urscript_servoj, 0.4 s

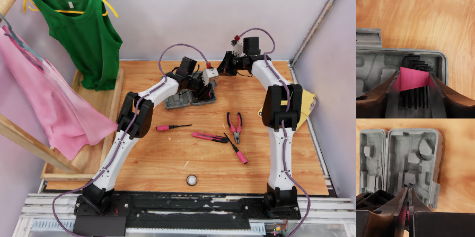R joints 5 142 123 -26 -38 19, 586 -142 96, 50 66 -56, 23 -73 -65, 4. L joints -31 153 131 -21 39 30, 502 -104 33, 16 -82 -54, -98 -21 3, 35. Camera -118 11 854, 51 3 -86, 2 -100 -2
servoj([0.0857, 2.4836, 2.1478, -0.4499, -0.6592, 0.3364]) # right
rq_move(243) # right
servoj([-0.5477, 2.6785, 2.2801, -0.3611, 0.6779, 0.5178]) # left
rq_move(154) # left

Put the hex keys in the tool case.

rq_move(241) # right
servoj([-0.5464, 2.6688, 2.2744, -0.3476, 0.6785, 0.5155]) # left
rq_move(255) # left
